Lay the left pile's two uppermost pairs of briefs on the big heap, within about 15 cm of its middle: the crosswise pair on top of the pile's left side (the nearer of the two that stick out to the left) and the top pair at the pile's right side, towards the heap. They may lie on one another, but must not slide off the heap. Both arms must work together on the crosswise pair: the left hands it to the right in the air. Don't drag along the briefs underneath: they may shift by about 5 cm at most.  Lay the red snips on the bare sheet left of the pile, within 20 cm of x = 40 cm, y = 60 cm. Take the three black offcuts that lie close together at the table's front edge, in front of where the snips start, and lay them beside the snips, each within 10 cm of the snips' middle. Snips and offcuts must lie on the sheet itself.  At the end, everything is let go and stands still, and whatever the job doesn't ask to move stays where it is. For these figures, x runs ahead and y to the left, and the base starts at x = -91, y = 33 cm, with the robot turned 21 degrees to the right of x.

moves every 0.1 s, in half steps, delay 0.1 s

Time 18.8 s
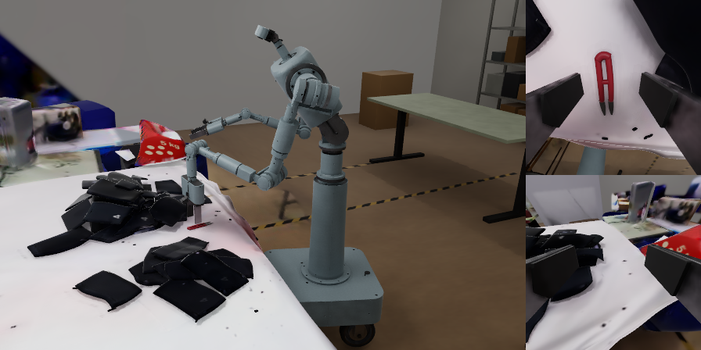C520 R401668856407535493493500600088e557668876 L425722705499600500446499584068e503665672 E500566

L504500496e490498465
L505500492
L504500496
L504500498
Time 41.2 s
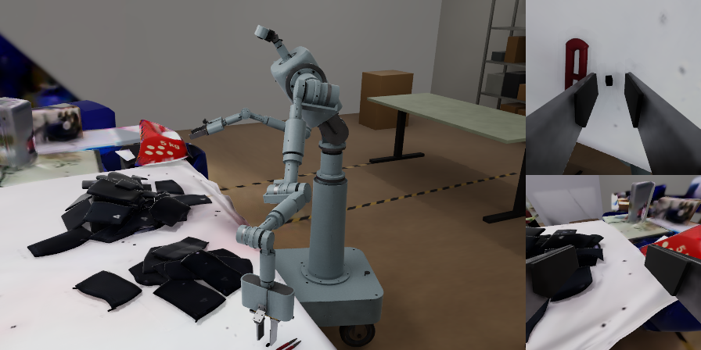C520 R401668856407535493493500600088e557668876 L503726517499600499415500552034e530648601 E500566

L500480498
L500488500
hold
hold
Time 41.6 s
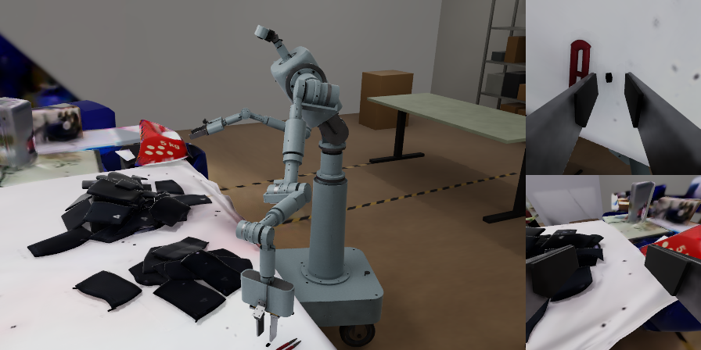C520 R401668856407535493493500600088e557668876 L503723517499600499415499552034e531648601 E500566

hold
L494498504500502498500e498500500
L475494522502510496500e494504506
L449488547502522494500e491514517
L425484573503532490500e486522527
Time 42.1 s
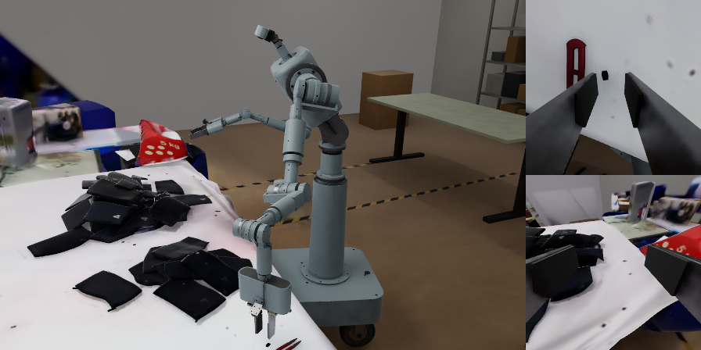C520 R401668856407535493493500600088e557668876 L500722520501600500417501556034e530649602 E500566

L405480600503540488500e482526535
L387476629503546490500e479530543
L379472658505552490500e475532548
L382468681505558490500e473530552
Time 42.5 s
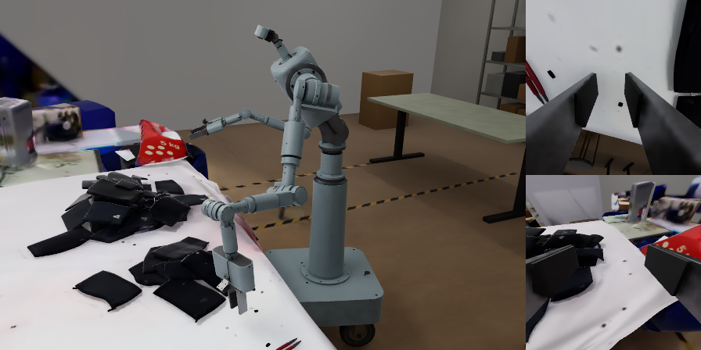C520 R401668856407535493493500600088e557668876 L476716549512599501444506582034e525655611 E500566

L391462699504560494500e470530558
L408456710506558496500e472528560
L426452708508556501500e472524558
L447448693506554502500e474520556
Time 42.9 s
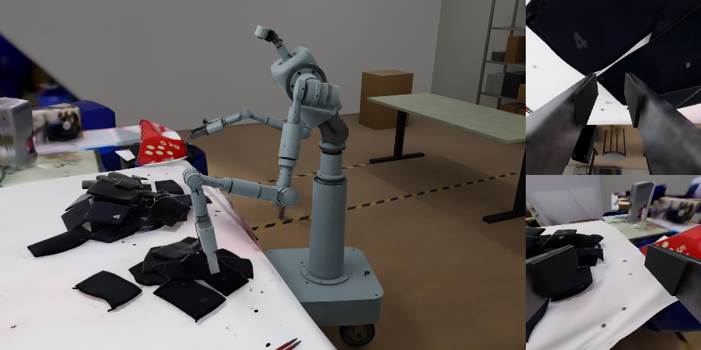C520 R401668856407535493493500600088e557668876 L457707588515599499479504598034e520660621 E500566

L467450670506548502500e477516551
L481456639506538504500e479512543
L489466604504528504500e486510533
L496480560502516502500e491504519
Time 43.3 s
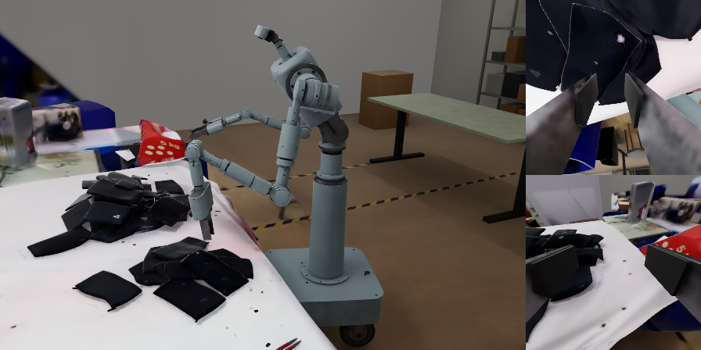C520 R401668856407535493493500600088e557668876 L451697622513599498513500599034e515663631 E500566

L499494520e497502508
L500500504
hold
hold
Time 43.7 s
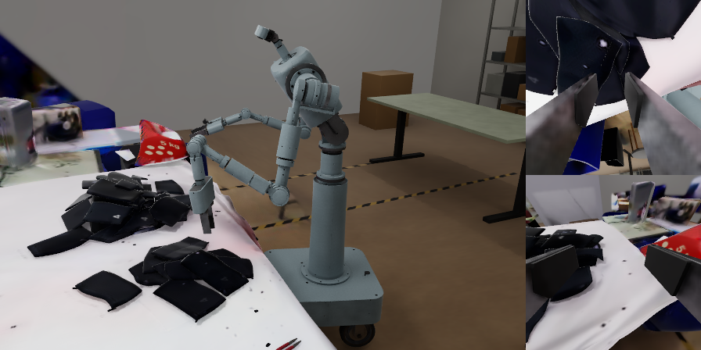C520 R401668856407535493493500600088e557668876 L450696627513599498517500598034e514664634 E500566

hold
L495506512e498502506
L485526545502502498500e495506520
L476550591502506496500e491510540
L471568634500508498500e490514559
L473578673500510498500e489516575
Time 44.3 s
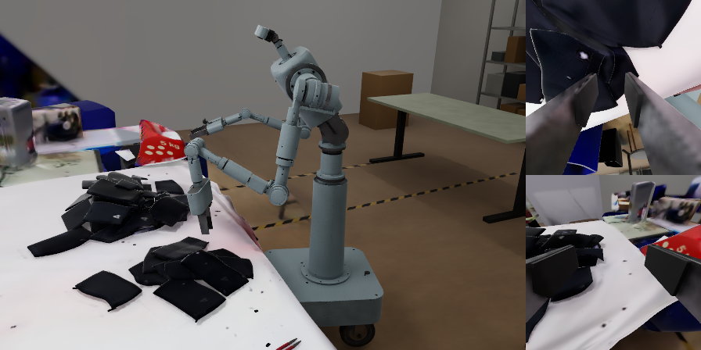C520 R401668856407535493493500600088e557668876 L446703640513599498519499598034e513665640 E500566

L479578703500512500500e488514587
L487570722502514504500e488510593
L499556730503516508500e492506596
L507540727503516510500e492500596
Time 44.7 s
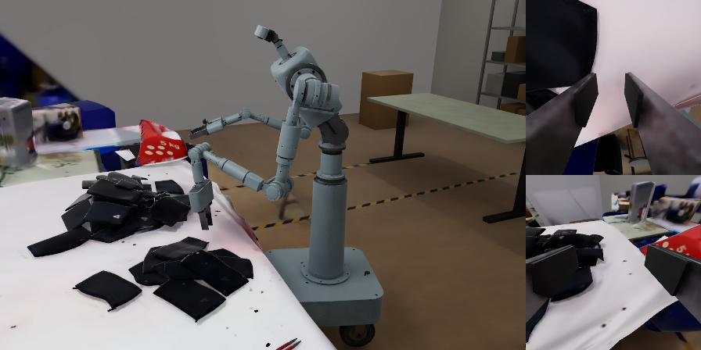C520 R401668856407535493493500600088e557668876 L442720685511599498527499596034e511668658 E500566

L514524709503516512500e492496588
L516510677503514512500e495494574
L517502633503510510500e498494556
L513498579504506506500e500496532
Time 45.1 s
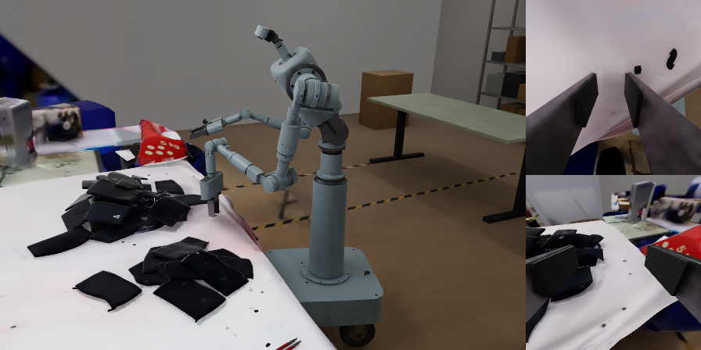C520 R401668856407535493493500600088e557668876 L444724727502600499537500593034e509667675 E500566

L506498528e501498512
L500500504
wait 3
L500508502500492500500
L498516502500484500500
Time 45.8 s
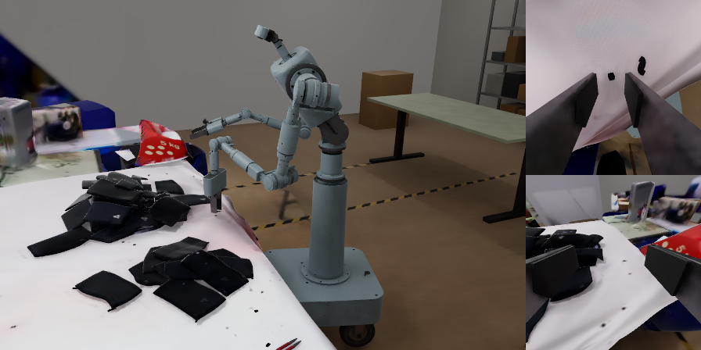C520 R401668856407535493493500600088e557668876 L445725734500600500537500593034e509667678 E500566

L498518500500482500500e491498485
L498516500500484500500e485498479
L496512496498490500500
L498510500
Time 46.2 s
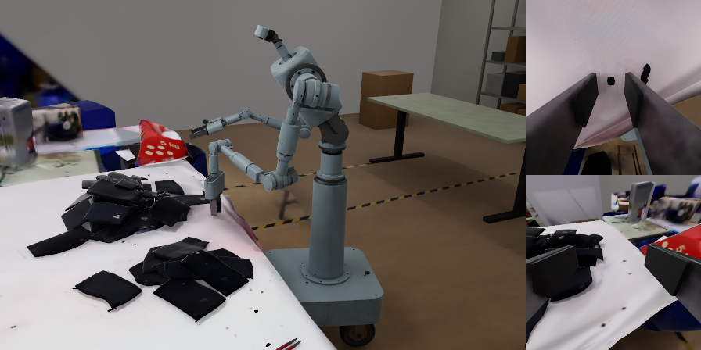C520 R401668856407535493493500600088e557668876 L445729734500600500525500597034e508667677 E500566

L500508500
L500508498e487498477
L500508500e484496475
L496508496
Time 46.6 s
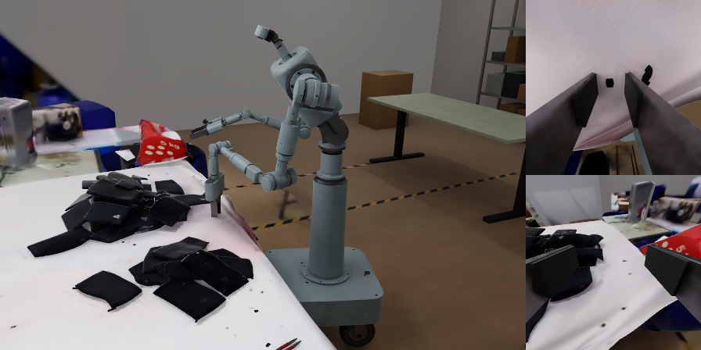C520 R401668856407535493493500600088e557668876 L445730734500600500524499597034e507667675 E500566

L498506498500500500466
L500502500500498500466
L502500500500500500484
L502500502500500502491
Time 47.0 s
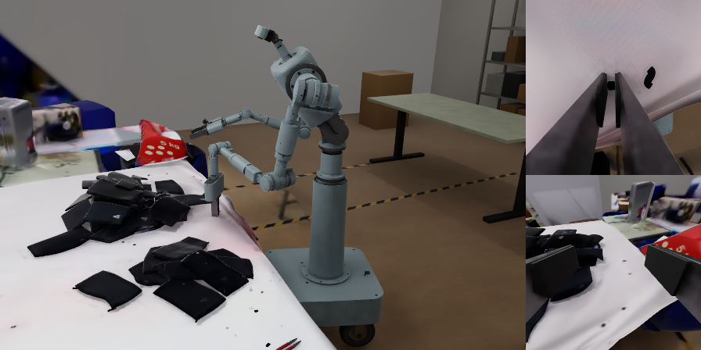C520 R401668856407535493493500600088e557668876 L444730734500600500525500597009e506666674 E500566

L500496500500500500491
L500498500500500500491
L500490500
L500480500
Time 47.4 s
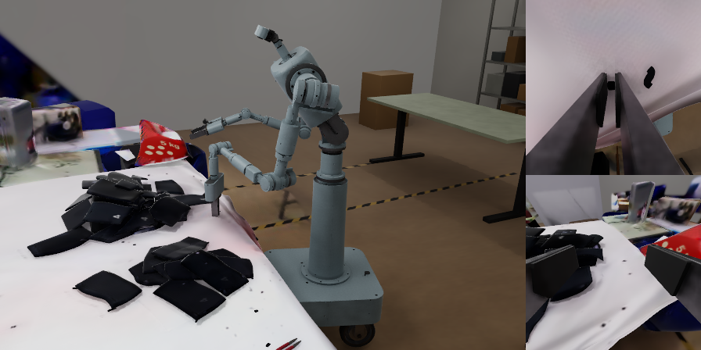C520 R401668856407535493493500600088e557668876 L444730734500600500524500597009e506666674 E500566

L500476502
L500476502
L498476500e485494491
L498478500e483494489
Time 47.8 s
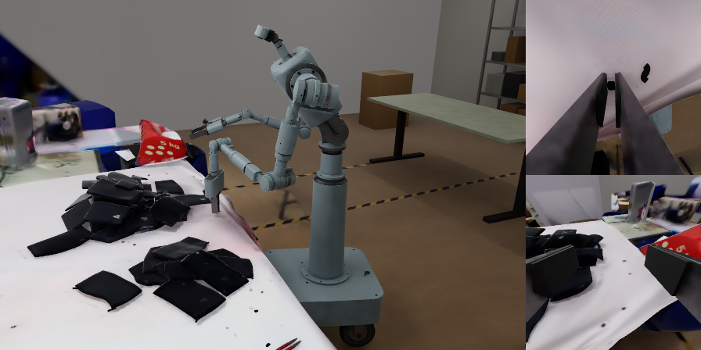C520 R401668856407535493493500600088e557668876 L445724734500600501524499597009e505666674 E500566

L498488498
hold
hold
hold
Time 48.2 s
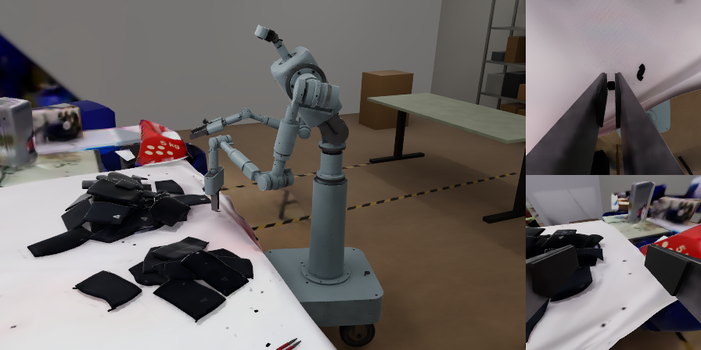C520 R401668856407535493493500600088e557668876 L444723734500600500524500597009e504666673 E500566

L501500488500498498491e504502496
L505504454498492494491e513508485
L512506411497486488491e526514468
L522508371497482484491e539518452
L534506338495476482491e552520441
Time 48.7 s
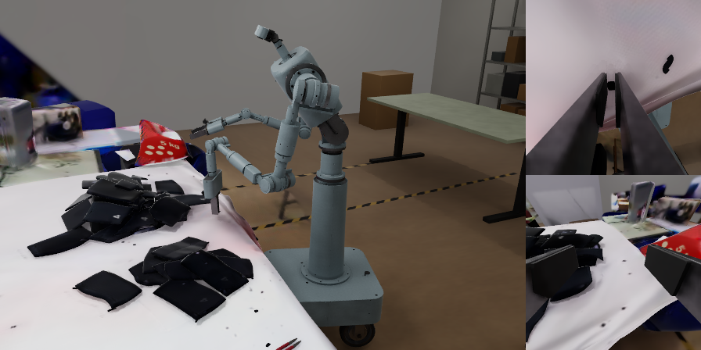C520 R401668857407535493493500600088e557668876 L447723716508600499516500599009e509668667 E500566

L550502309493472480491e560520434
L565494292491470479491e566516430
L581482285489468481491e571512428
L593468289491470483491e574506430
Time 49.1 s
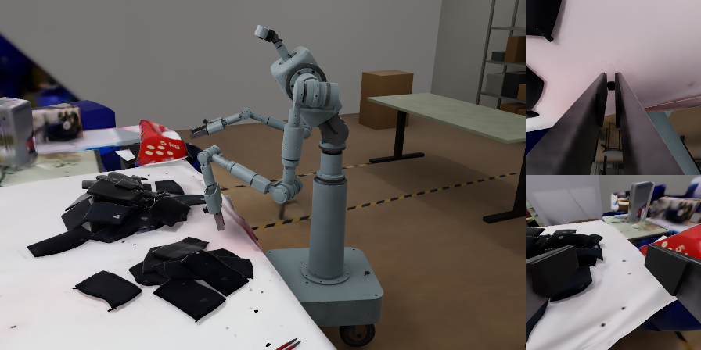C520 R401668857407535494493500600088e557668876 L458722678522598496497505600009e520671655 E500566

L602458302489472485491e570500434
L605450324489474487491e566496440
L597446352491476489491e557494447
L583450383490480493491e547492457
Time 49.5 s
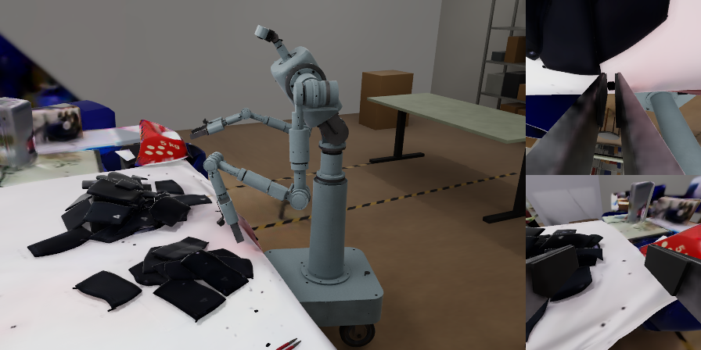C520 R401668857407535493493500600088e557668876 L483710633535594494476515596009e535671640 E500566

L565460416492486496491e536492468
L539476454494492498491e521496483
L513490485e506498494
L502498498
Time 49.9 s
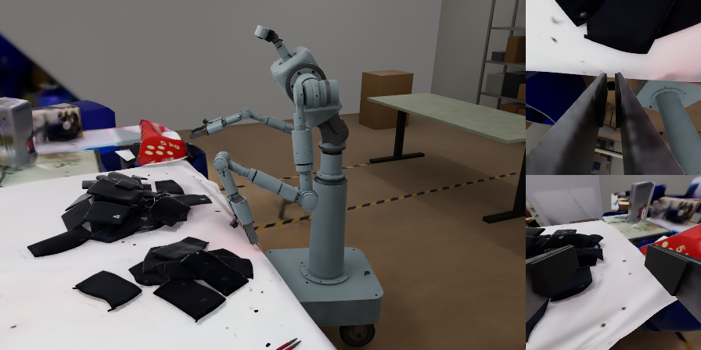C520 R401668856407535493493500600088e557668876 L493705622537593493469519593009e541670635 E500566

hold
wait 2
L499504490e500498494
L496516464500494500491e501494484
L496532432500488500491e504490470
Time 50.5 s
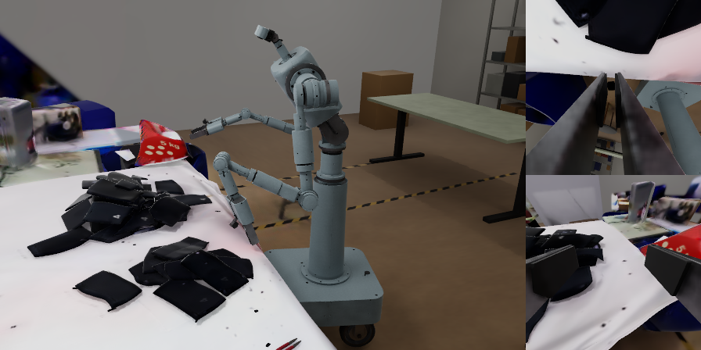C520 R401668856407535493493500600088e557668876 L492706620537593493469519593009e542669634 E500566

L498544398498482500491e507484458
L504548366498476504491e509478450
L512548340497472508491e512474445
L523544323497466512491e510470440
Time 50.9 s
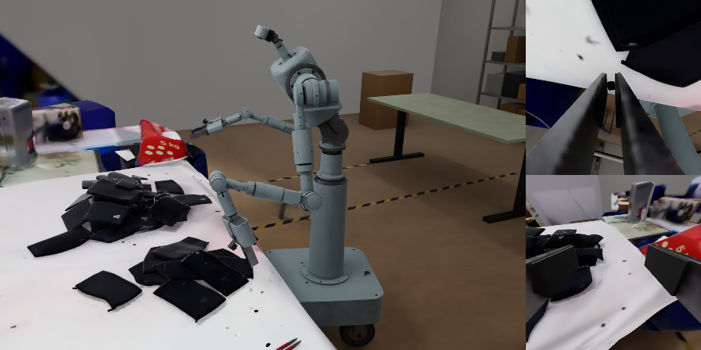C520 R401668856407535493493500600088e557668876 L492716595535594498455519587009e543665625 E500566

L534536316497464516491e512466439
L544528314495464520491e512464441
L549518323495464524491e509466446
L550508339494464526491e507466452
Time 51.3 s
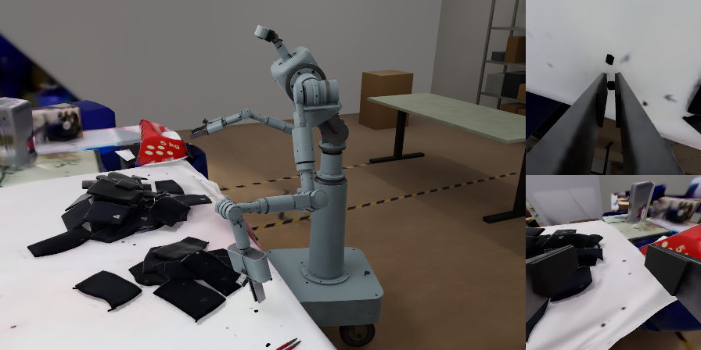C520 R401668856407535493493500600088e557668876 L499724556521598503432513572009e546659613 E500566

L547502361492468526491e507468458
L541498388493474522491e506474466
L531496420495480516491e504480474
L517496453497490510491e501488486
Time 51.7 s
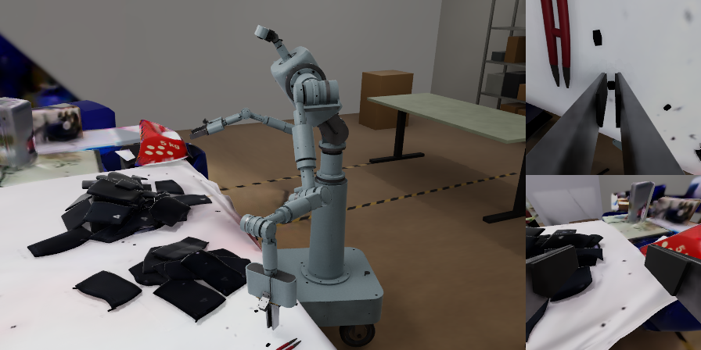C520 R401668856407535493493500600088e557668876 L509724528503600501416502554009e547653605 E500566

L507498484e500496496
hold
hold
hold
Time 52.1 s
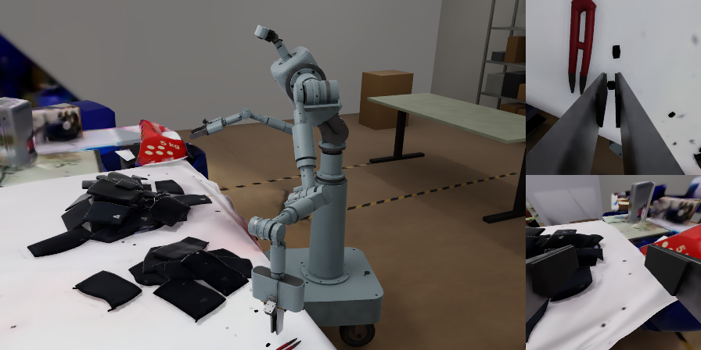C520 R401668856407535493493500600088e557668876 L510724524499600500414499552009e547651603 E500566

hold
L500510500
L500518500
L500516500
L500514500
L500512500
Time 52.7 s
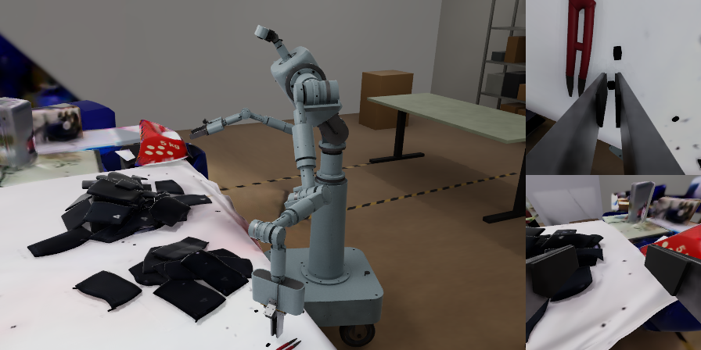C520 R401668856407535493493500600088e557668876 L510726523499600499414499552009e547651603 E500566

L500512500
L500512500
L500506502500500500525
L500502502500500500525
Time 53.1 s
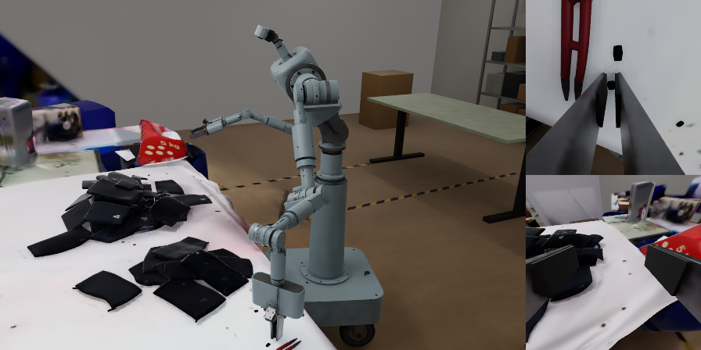C520 R401668856407535493493500600088e557668876 L510729523499600500414499552014e547651603 E500566

L500500500500500500513
hold
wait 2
L500492500
L500482500
